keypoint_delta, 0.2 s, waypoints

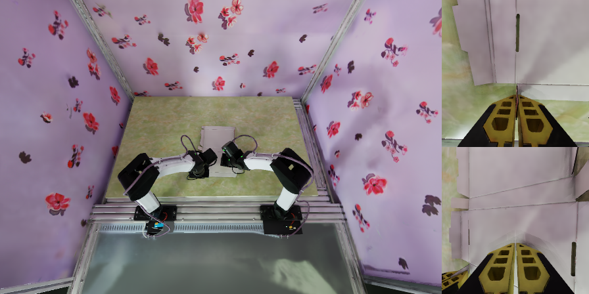R 26 936 445, -37 84 40, 92 40 1, 0. L -104 935 362, -1 99 16, 100 1 -2, 0. Camera 951, 1 87 50, 100 -1 0

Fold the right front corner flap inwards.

R505504500509504502509503501 L500500500495500500504500500
